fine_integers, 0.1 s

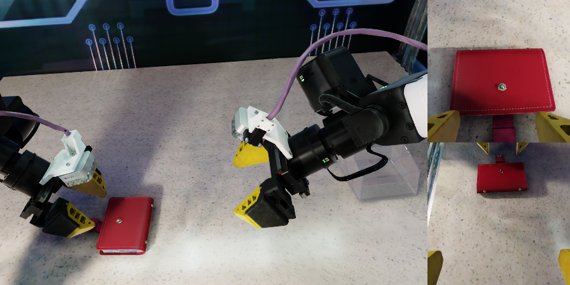R 218 -54 109, 6 81 -59, 100 -9 -2, 95. L 250 182 46, -8 -70 -71, -99 11 1, 63. Camera -125 -4 495, 75 -3 -66, -7 -100 -4
21808,-5367,10856,-17440,-15711,-8690,9475,24958,18209,4573,16460,-18353,6752,6284

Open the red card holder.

22010,-5320,10963,-17441,-15745,-8826,9578,24922,18210,4553,16459,-18355,6752,6402
